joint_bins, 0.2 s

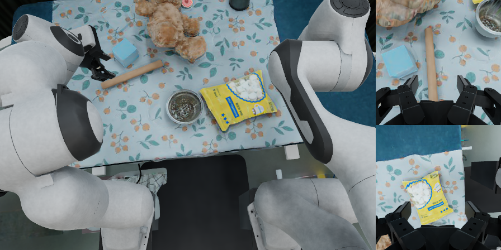R joints 0 -42 -1 -153 1 113 45, 332 -249 313, 2 2 -100, -100 2 -2, 85. L joints -4 -1 20 -143 -40 135 73, 458 304 156, 13 -43 -89, -95 -31 1, 62. Camera -49 29 1126, 30 1 -96, -1 -100 -1

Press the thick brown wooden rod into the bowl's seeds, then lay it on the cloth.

128 128 128 128 128 128 128 255 128 140 130 130 99 130 148 173
